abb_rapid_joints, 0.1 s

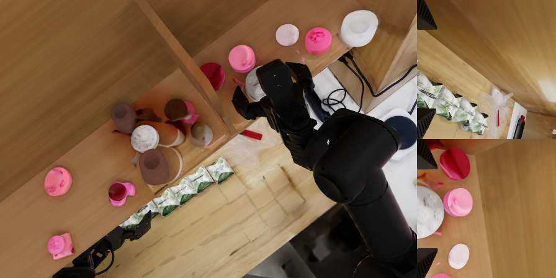R joints -103 -26 52 -66 -100 74 -23, 664 -50 506, 67 46 -59, 55 -83 -3, 108. L joints 30 17 37 -150 15 63 -37, 375 333 129, 78 -24 -57, -29 -96 0, 108. Camera 319 -164 1309, 22 24 -94, 16 -96 -21
T_ROB_R: MoveAbsJ [-103.4,-26.2,51.9,-65.5,-100.0,74.2,-23.2], vmax, fine, tool0;
T_ROB_R: g_MoveTo 107.8;
T_ROB_L: MoveAbsJ [29.5,17.2,37.3,-150.2,15.3,63.1,-37.3], vmax, fine, tool0;
T_ROB_L: g_MoveTo 107.8;

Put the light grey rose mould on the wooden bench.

T_ROB_R: MoveAbsJ [-103.8,-27.7,53.7,-67.0,-104.7,73.2,-27.7], vmax, fine, tool0;
T_ROB_R: g_MoveTo 107.5;
